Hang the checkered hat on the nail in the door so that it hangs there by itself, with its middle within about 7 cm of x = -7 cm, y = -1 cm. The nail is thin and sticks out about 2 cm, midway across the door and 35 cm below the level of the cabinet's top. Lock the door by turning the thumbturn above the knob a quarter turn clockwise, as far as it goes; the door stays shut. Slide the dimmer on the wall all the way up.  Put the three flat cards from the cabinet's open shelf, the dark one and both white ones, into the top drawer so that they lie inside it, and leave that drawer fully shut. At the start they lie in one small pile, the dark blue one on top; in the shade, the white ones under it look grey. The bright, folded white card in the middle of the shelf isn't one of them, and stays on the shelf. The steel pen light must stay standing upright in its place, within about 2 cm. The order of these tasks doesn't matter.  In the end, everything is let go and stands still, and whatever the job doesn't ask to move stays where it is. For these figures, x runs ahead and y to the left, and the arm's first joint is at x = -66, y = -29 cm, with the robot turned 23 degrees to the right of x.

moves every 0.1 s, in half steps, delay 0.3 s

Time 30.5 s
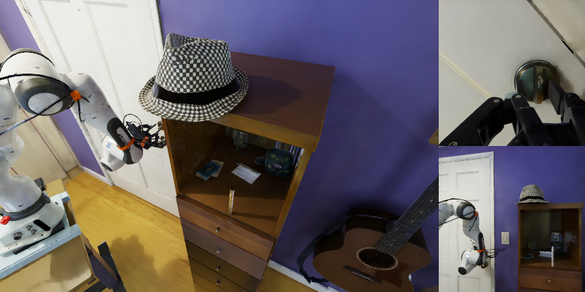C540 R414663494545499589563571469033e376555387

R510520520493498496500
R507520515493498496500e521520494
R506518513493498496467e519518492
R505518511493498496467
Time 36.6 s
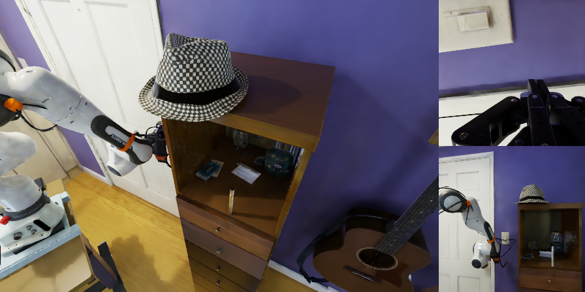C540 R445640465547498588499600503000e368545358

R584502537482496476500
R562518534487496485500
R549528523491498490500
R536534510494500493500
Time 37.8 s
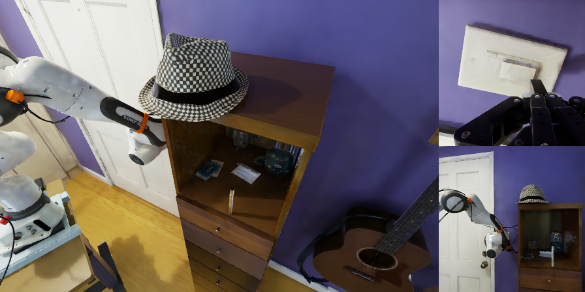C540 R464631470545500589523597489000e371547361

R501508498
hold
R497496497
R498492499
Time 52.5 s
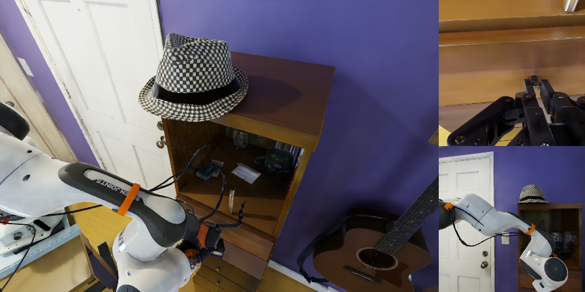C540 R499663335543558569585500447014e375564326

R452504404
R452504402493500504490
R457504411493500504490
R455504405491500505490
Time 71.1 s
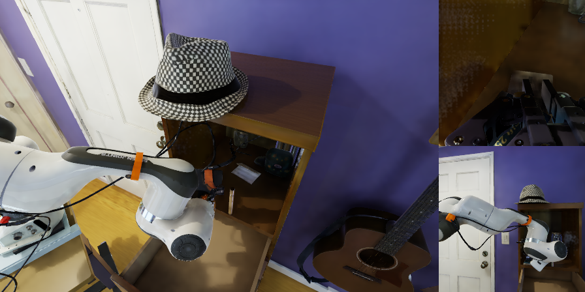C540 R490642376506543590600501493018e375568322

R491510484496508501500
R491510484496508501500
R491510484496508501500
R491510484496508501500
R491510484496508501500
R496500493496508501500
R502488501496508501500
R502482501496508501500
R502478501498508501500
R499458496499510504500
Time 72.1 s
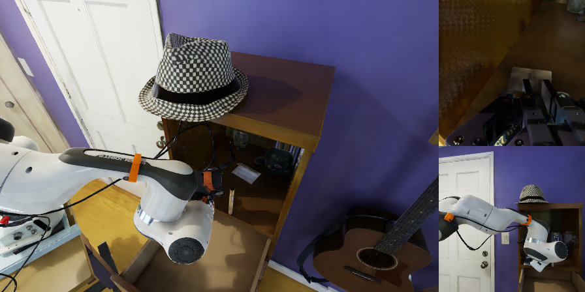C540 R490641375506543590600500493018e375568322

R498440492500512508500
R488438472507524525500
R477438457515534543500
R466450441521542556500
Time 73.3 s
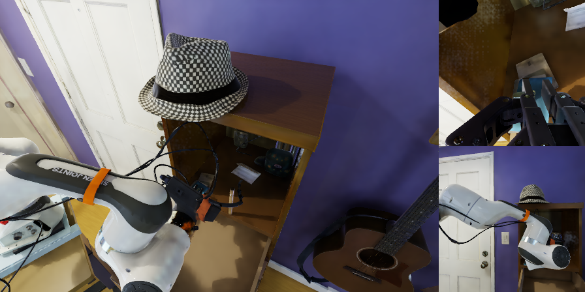C540 R483633355521535592575555463018e363559319

R463482455526548567500
R466490462529546569505
R468494470533546567505
R471502481534544565509
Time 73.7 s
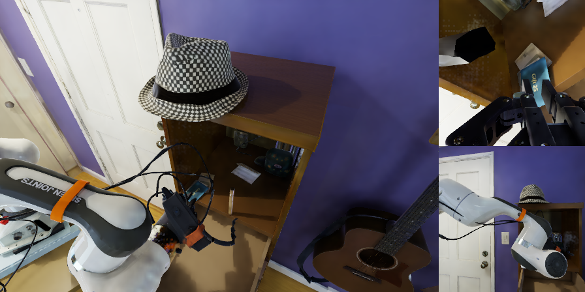C540 R478632347529532590545579458018e359555319

R474508489535542562505
R479510494531538555507
R484508496527536548500
R491502497519530536500
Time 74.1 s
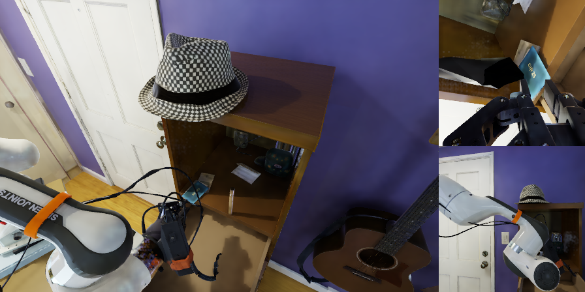C540 R475634343535529589516592464028e356553320

R495498497514524527500
R499494498508518519500
R501490498504514513500
R503490497503512510500
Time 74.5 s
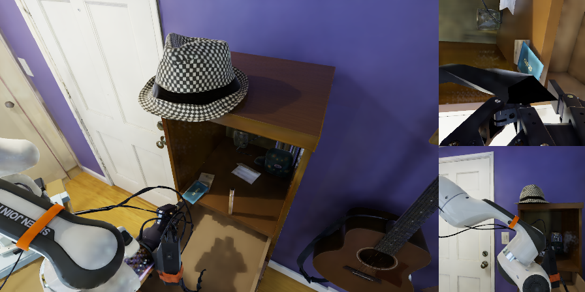C540 R472637343539525588496597474031e355552320

R503490497502512508500
R504490499502512508500
R502490499502510506500
R500492500501506504500
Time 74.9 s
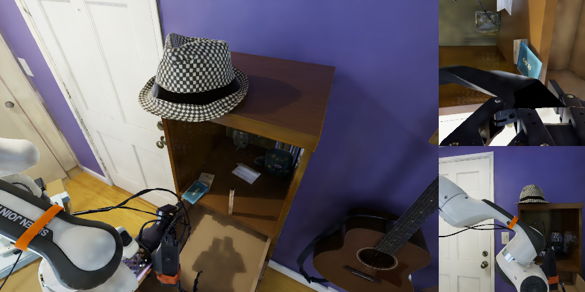C540 R472637342541525588491597476031e354551321

R501494502
hold
hold
hold
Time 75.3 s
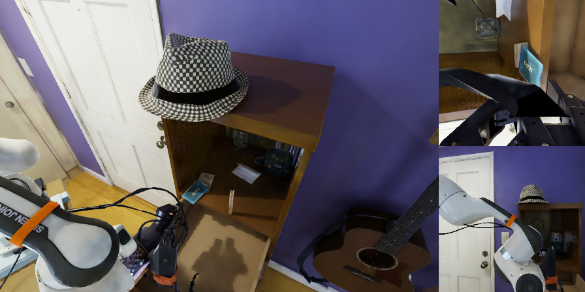C540 R472636342543526586488597477031e353549322

hold
hold
hold
hold
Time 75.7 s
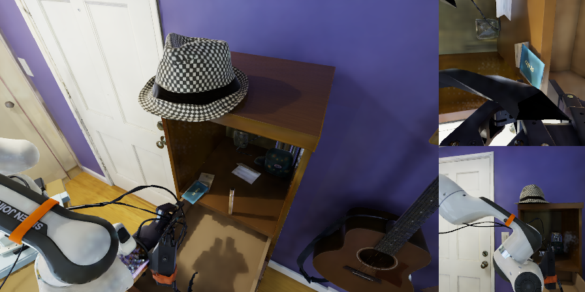C540 R472636343543526586488597477031e353549322

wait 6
R503498497
hold
hold
hold
hold
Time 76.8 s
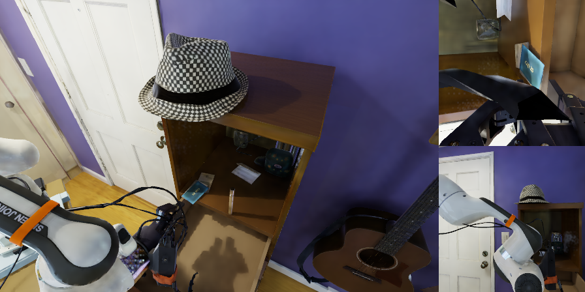C540 R473636342544526586488597477031e353549322

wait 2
R505514517
R512528534
R518540547
R523550556
R524542558
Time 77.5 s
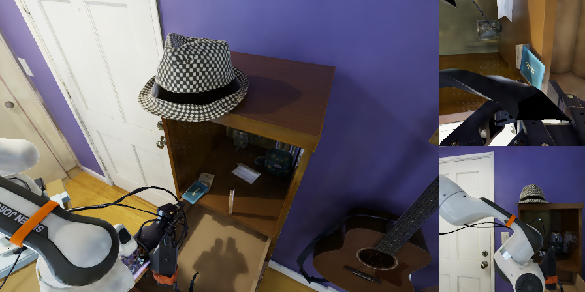C540 R474636344543525587488597478031e354550321

R522532554
R521522550
R520514546
R514510531
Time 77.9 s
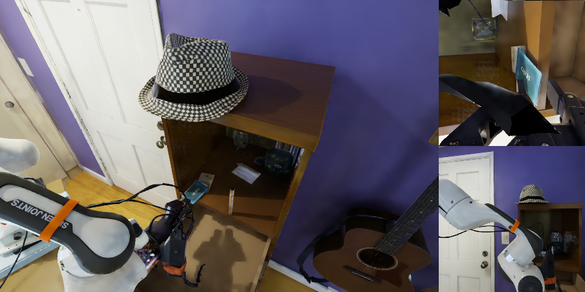C540 R477641351542525587489597478031e357552321

R506510519
R500504508496502499482
R499496502496504499482
R499488502496504499472
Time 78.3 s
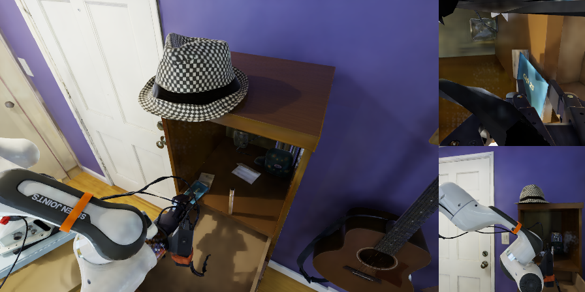C540 R480642356542525587489597478031e359553321

R497482503496502499481
R495478504496502499490
R494478502496502501494
R492486500496502501495
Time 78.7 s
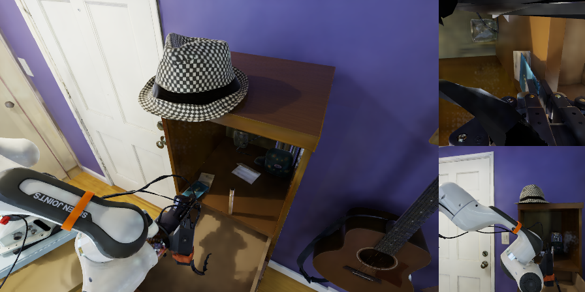C540 R480641356543524587489597479006e359553322

R490490501497502503495
R486484494497502503495
R482474489
R478466484
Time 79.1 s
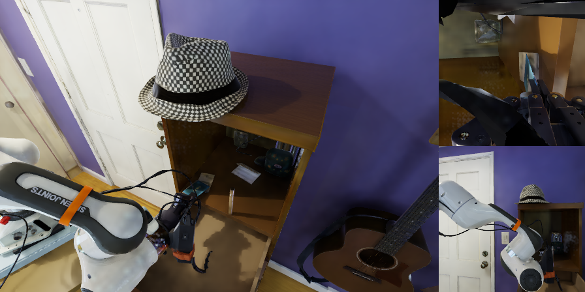C540 R481639356543524587490597478005e358552323

R475458480
R478466488
R478476496
R480488504500500506495
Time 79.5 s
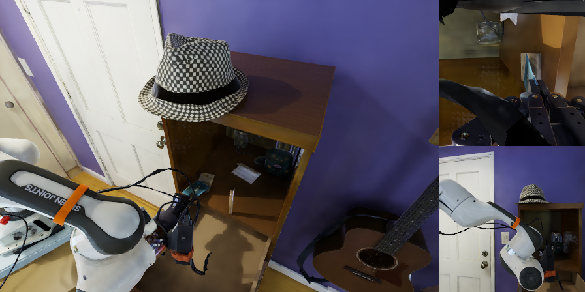C540 R480636354544525586491597477005e357551323

R481492508502500506495
R481496508502500506495
R481496508502500506495
R485496505
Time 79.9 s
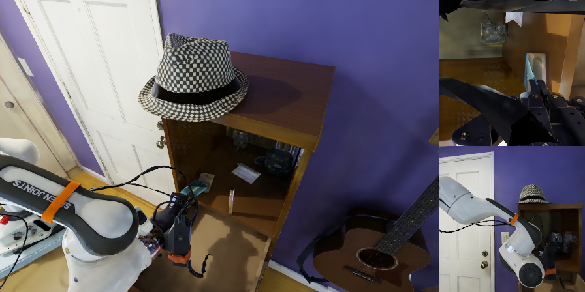C540 R480634352544525586491597476005e356549324

R488494502
R492496500
R496498499
hold
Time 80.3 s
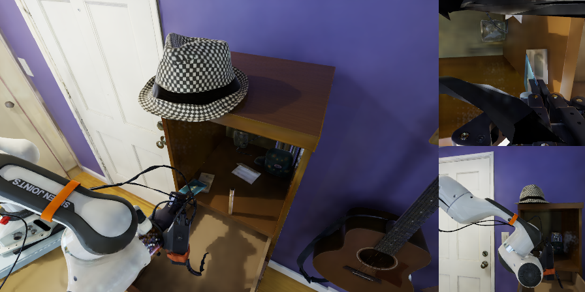C540 R478633353544525586489597477005e355548325

hold
R503502497
R504502499
R504502501
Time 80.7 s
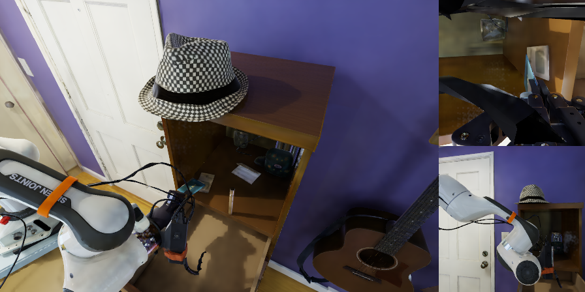C540 R477633353544526586488597477005e354547326

R504502501
R504502501
R504502501
R504502501
R504502501
R504502501
R504502501
R504500499
R504500499
R504498499
R504498499
R504498499
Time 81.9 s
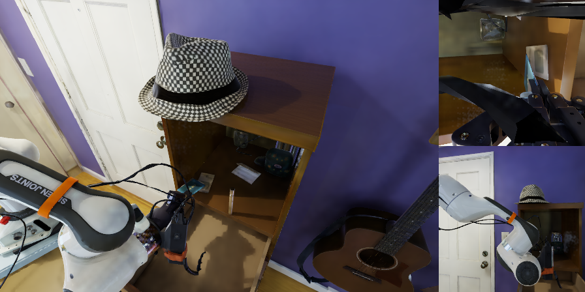C540 R477633354544526586488597477005e354548326

hold
hold
hold
hold
hold
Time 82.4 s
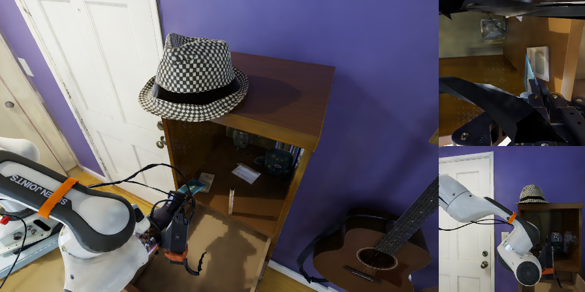C540 R478633353544525586489597477005e355548326

R499500469494500502495
R499496440489502503495
R499494413483502507495
R494496425486500508495
R499506425481500512495
R502518424475500516495
R507522431474502518495
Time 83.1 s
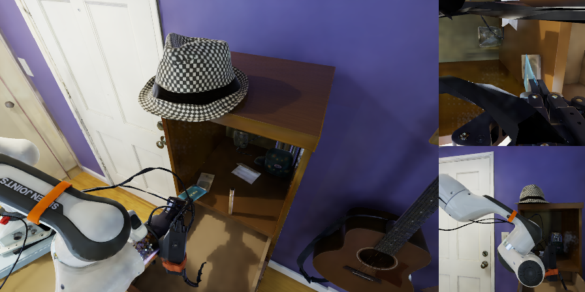C540 R479632343546530584488595472005e354548325

R523546451469504522495
R538568472463506524495
R537568491466504520495
R542574502466504520495
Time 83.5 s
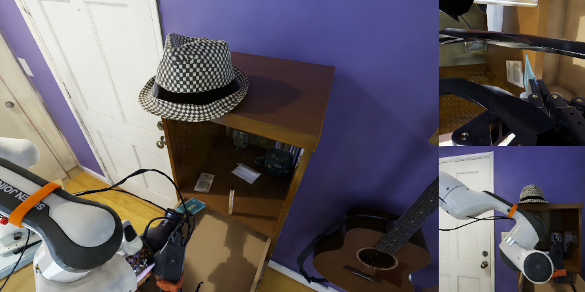C540 R479634333545541579483591462005e355549325

R544580499465504521495
R536568494470506519495
R534562496475506516495e542516521
R531556499479506513495e540516521
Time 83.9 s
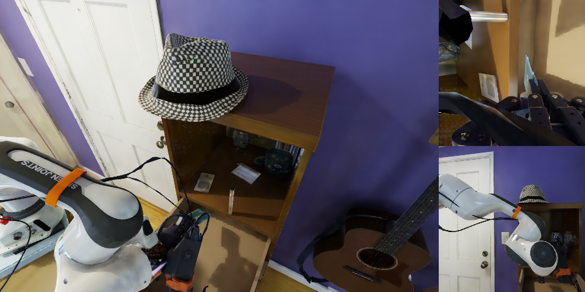C540 R486646334541560569473580447005e361550328

R526554505484504509495
R525550513490502507495
R522548516493502506495
R519546515495504504495e530518510
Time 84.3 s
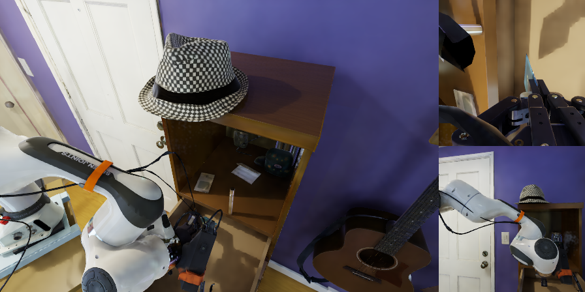C540 R489653335539567564469574441005e365552330

R514534506495504504495e522512510
R513520500497504503495
R511506497498504501540
R510498491498504501540
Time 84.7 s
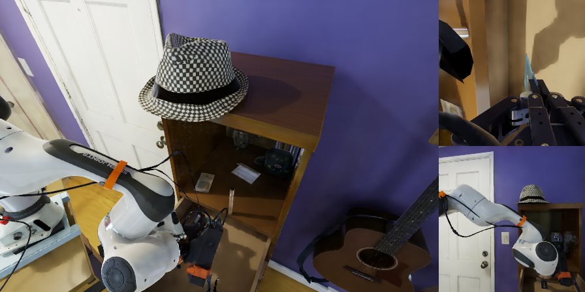C540 R491660339537569563468573439005e369554331

R508498491498504501540
R506500492500504500533
R505502496500504500524
R504502499500504500515
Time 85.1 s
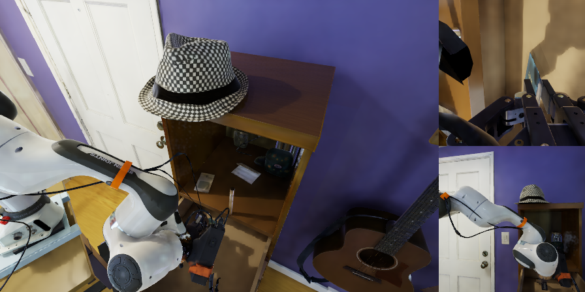C540 R492660339537569562468572439028e370555332

R502502499500502500506
hold
hold
hold
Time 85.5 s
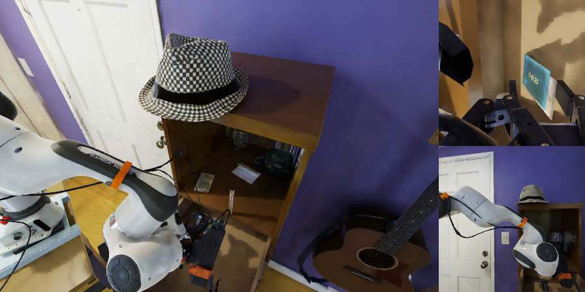C540 R492660338537570561467572439048e370555332

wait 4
R492504486
R485508471
R477512457
R471516446
R464492444498490492500
R459468447493482485500e477482499
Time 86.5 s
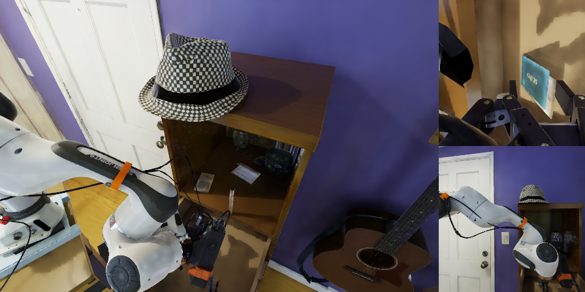C540 R492661335538570561465572440048e370555331

R452434445491470476500e463468503
R447404443488464468500
R445380441487460464500
R440372439487458462500
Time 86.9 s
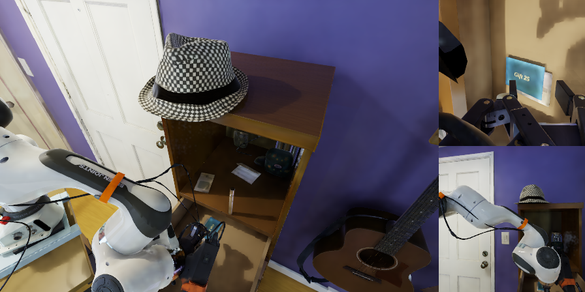C540 R489660328539569561471572437048e367554329

R438374439487458462500
R437380442485456463500
R449420461488466472500
R461456480491476484500
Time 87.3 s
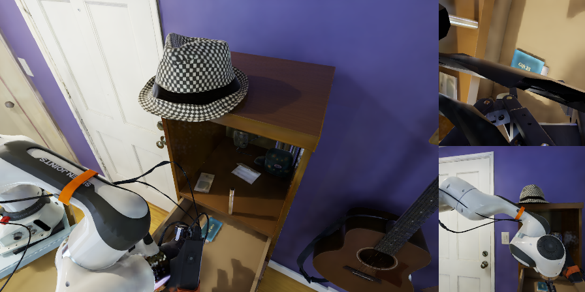C540 R483641318541565564499570429048e361550329

R472486496496484493500
R476498505498488499500
R478500504498490501500
R480500504498492501500
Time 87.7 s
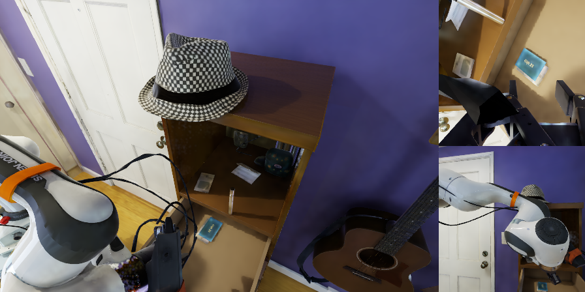C540 R480633313542564565511567427048e357547329

R482502501498492501500
R485500498
R488500495
R493498496
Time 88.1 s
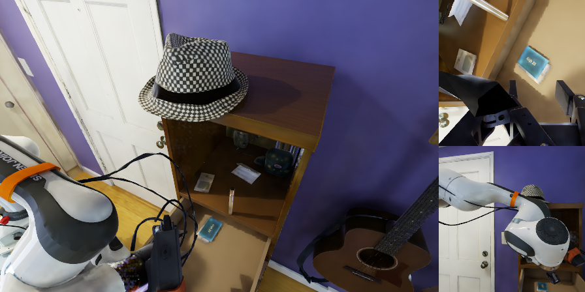C540 R479633314540564566514567427048e357547329

R497498497
hold
hold
hold
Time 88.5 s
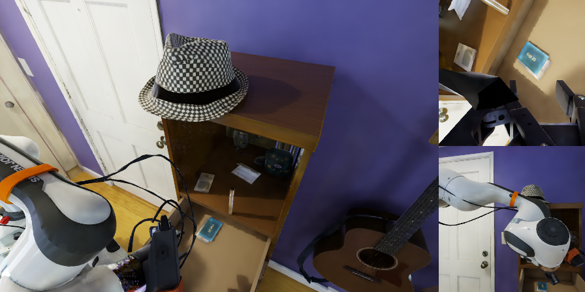C540 R477633314539564566515567427048e357547329

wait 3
R500500506499498498500
R501500510498494494500
R504498526495482485500
R506496542493472475500
R510494562489460464491
R512492574487454458491
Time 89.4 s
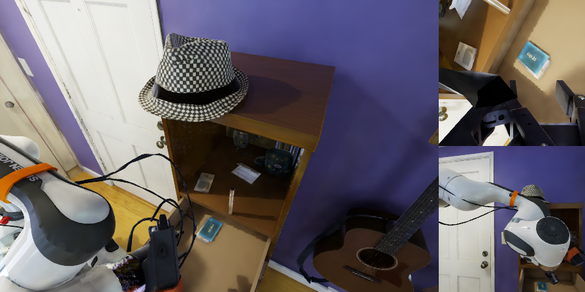C540 R477633315538564567521565427048e357547329

R511494580488448453488
R512494582488446452495
R513496584489446449490
R517500585489446449494
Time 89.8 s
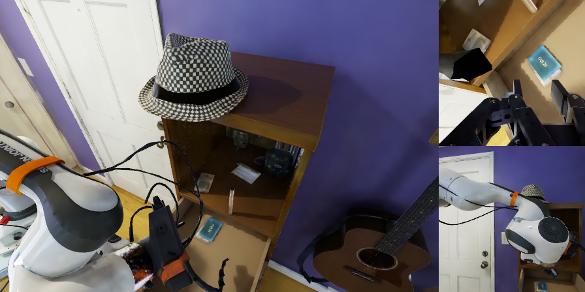C540 R478631325534561572551552432037e357547330

R521504590491444448490
R524508593491444448495
R532514601493444450491
R540518605496444451495
